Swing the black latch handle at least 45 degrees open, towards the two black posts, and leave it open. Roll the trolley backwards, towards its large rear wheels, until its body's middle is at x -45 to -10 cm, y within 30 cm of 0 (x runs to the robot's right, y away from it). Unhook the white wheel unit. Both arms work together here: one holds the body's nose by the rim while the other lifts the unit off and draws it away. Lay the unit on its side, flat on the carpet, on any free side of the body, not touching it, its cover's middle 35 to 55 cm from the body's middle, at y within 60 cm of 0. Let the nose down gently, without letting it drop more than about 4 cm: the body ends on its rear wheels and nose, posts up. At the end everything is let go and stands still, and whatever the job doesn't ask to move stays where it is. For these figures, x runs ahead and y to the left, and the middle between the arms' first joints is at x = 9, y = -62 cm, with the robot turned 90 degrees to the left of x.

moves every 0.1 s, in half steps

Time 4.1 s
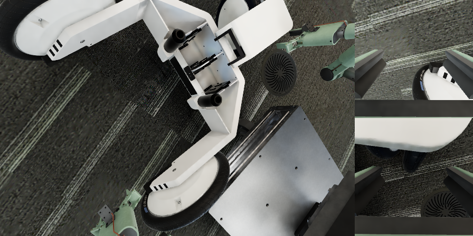C609 R668648330482596521575500566077e722631295 L499647180500600500576500565076e515622137

Le480490480
R494494500 Le461480460
R494494500 Le453474453
R497496500 Le453470453
Le455468455
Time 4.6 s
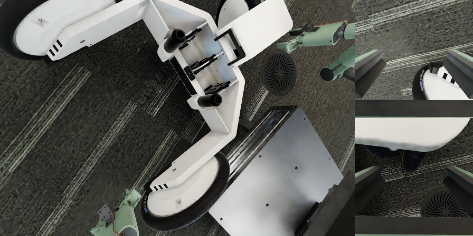C609 R668648330482596521575500566077e722631295 L499647181500600500576500565076e507617129

R497498500 Le456464456
hold
L503502497
L504502498
L503502497
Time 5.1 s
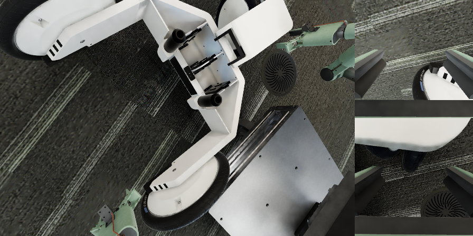C609 R668648330482596521575500566077e722631295 L499647181500600500576500565076e503614125

hold
L505500507e494492498
L513494530504504501500e495492512
L525488562511508502500e496488529
L538482593517510502500e496484544
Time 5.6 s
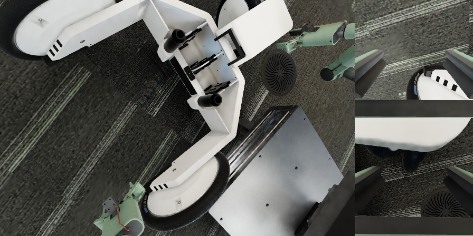C609 R668648330482596521575500566077e722631295 L502645189499600505578497563076e501611129

L557474617520514502500e494476561
L575462636523518501500e493466574
L596452648526522501500e497458585
L619444653528526501500e500450594
L641438651530528500500e503440599
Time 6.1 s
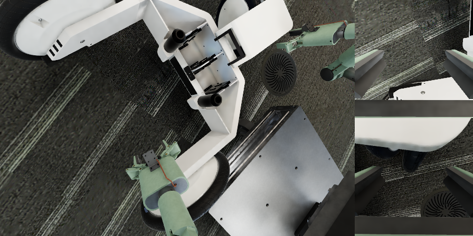C609 R668648330482596521575500566077e722631295 L527634227501596528588486545076e502601150

L659434643528530498500e509428604
L675434628527532500500e515418607
L688438607524534500500e521406606
L694448583521534500500e528396602
L692460557518534500500e536390596
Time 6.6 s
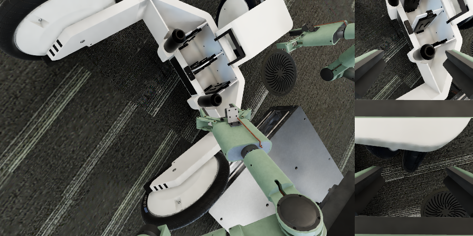C609 R668648330482596521575500566077e722631295 L575619257513587548597478512076e508578177

L685476535514534502500e545384588
L669494513507530504500e553378582
L647512496503528505500e561376570
L621528487502526507500e563376556
L591542482499520510500e567380545
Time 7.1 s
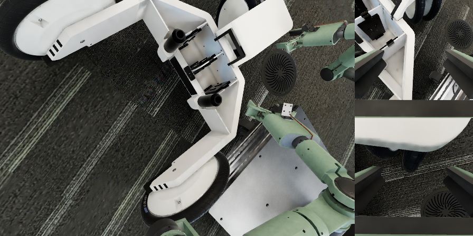C609 R668648330482596521575500566077e722631295 L615621259523585548597482485076e523548196

L563550480498516511500e573384535
L536552481495512512500e572390524
L508552485494506513500e572400515
L488550492494502513500e570410508
L473544497495500512500e565418502
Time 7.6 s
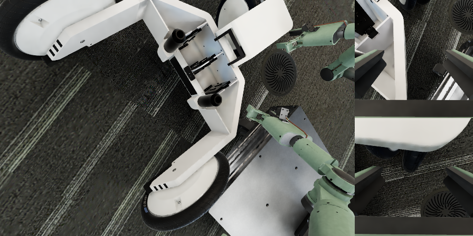C609 R668648330482596521575500566077e722631295 L622634255517589543597493477076e542522202

L462534501496496510500e559428496
L456526504496494510500e552440492
L455518508498494509500e543452493
L461512508499494507500e534462492
L469508508499496504500e525472493
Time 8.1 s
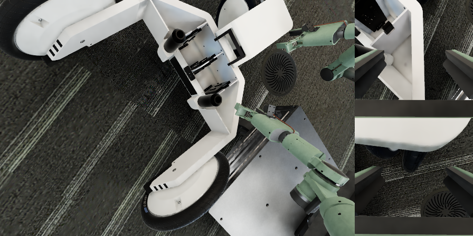C609 R668648330482596521575500566077e722631295 L612639257508590542598500480076e554509201

L480504504e512484495
L489502501e503492497
L493502499
L494500500
L494502500
L494502500
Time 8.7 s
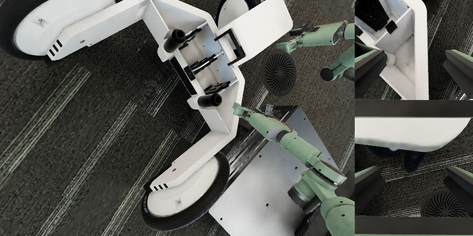C609 R668648330482596521575500566077e722631295 L611639257508591542598501480076e556507200

hold
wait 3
R500494497499498502460 L506510502500498500489
R501490493499498504460 L513518503500498500489
R502488491498498506462 L516524503500500500491
R502492494497498503481e515494513 L510516504
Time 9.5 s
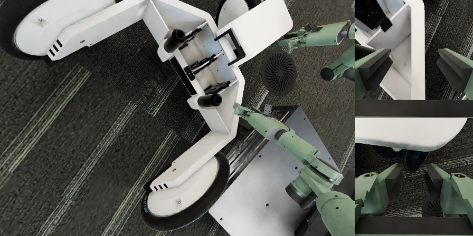C609 R668646329478595520574503567028e722631296 L613643257508591541598500481063e557510202

R501488490496496505500e518492516 L509518505500502500496
R502480486496494507500 L508524509e494536513
R502478483496494510500 L508528509e491542513
R500480484496494510500 L508524507
R499480483495494509500e519492514 L506522508500500500493
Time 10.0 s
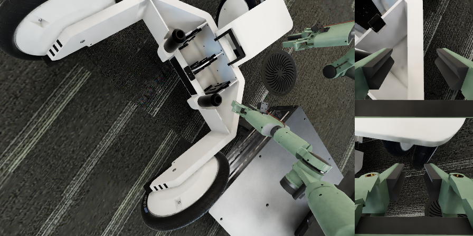C609 R668641325470594515570511571028e725630298 L615648260508591541598500481059e557517204

R497478482495494509500e524488518 L505522510500500500493
R498478485496492510500 L503524508500500500495
R498476485496494510500 L503524508e491536508
R498482487496496507500 L503518505e486534507
R494482489498496509500e525488517 L502516504498500499494
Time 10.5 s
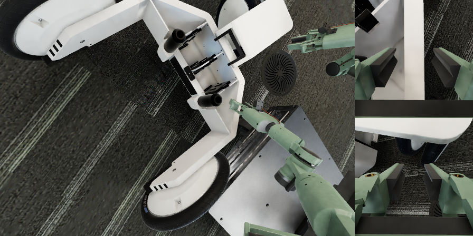C609 R667636321461592510565519573028e727628300 L616654262508591541598500481051e557524206

R489478491496494510500e532486521 L502516507500500500494
R494478492496492510500 L501516508499500502495
R491478492496494510500 L502514507
R492482493496496507500 L502510504e485530502
R491486498498498506500e525488514 L502508501500500500495e479532503
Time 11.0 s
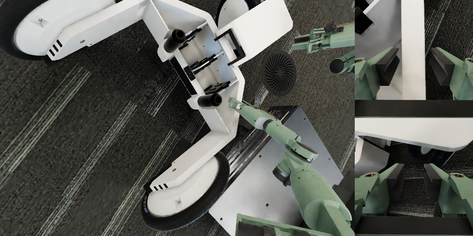C609 R664630319453588505560527576028e730626303 L616657263508591541598500480045e556528207

R489486501499498507500e534486516 L500508500500498500495
R492488503500496506500 L500504503
R492490501499496504500 L502504501
R490490502499498504500 Le487516499
R492490503499498504500e512494508 L500504500e484518500
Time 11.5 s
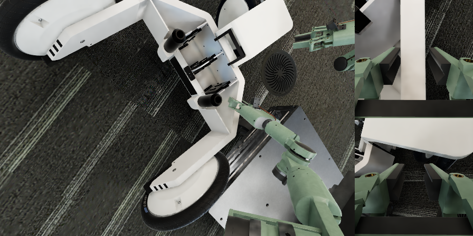C609 R662627319449586503556531577028e734625305 L616658264507591541598501481040e555532207

R493492502499498504500e516492509
R496492502 L502502501
R497494500497500503500 L502502501
R494494500 L500502500500500500460e487512499
R494494500500498503500 L500500500500500500460e486514498
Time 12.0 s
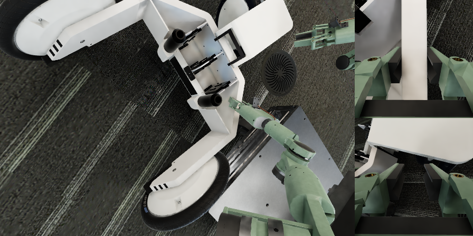C609 R661626320447585502555533577028e735623306 L616659264507591541598501481028e553534207

R494496500 L500500500501500498472
R496496502499500502500 L499500502500500500474
R496496502e512494505 L500500500500502500474
R497496500499498502500e514494505 L500500500500502500474
R499496502
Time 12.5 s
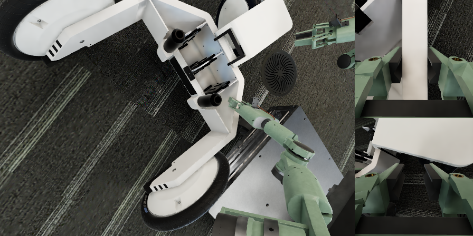C609 R659624320445584500553534577028e736623307 L616659264507591541598500482027e552535207

R497496500500500503500 Le487518499
R496496499 Le484520500
R497498500
R496498502499498502500
R496496502
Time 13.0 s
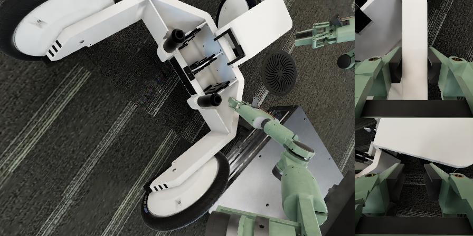C609 R659624320444583500552535577028e736623307 L616659264507591541598501482027e551537207

R497496500
R497496500500500503500e514496502
Re517496502 Le487518499
Le487518499
hold
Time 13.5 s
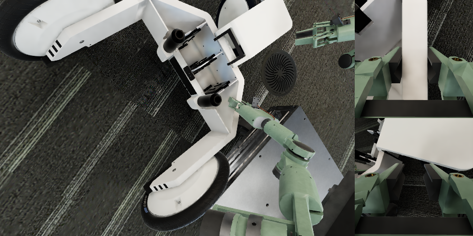C609 R658623320443582500551536578028e737622307 L616659264507591541598501482027e550538207

hold
hold
R496500499500496500500e497500503
R483500498502488501500e489498506
R467500495504480501500e478496510
R451500492506472502500e467494513
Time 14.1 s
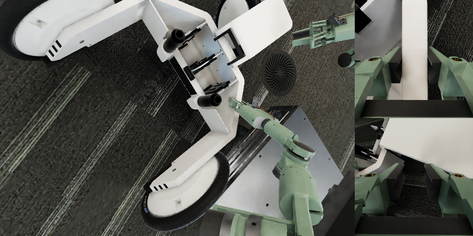C609 R653623319443582495542535584028e734621309 L616659264507591541598501482027e550538207

R437502490507464504500e459492517
R429504490510458504500e453488520
R421504489513454503500e448484523
R417506488514452505500e443480525
R416510487514450505500e442478524
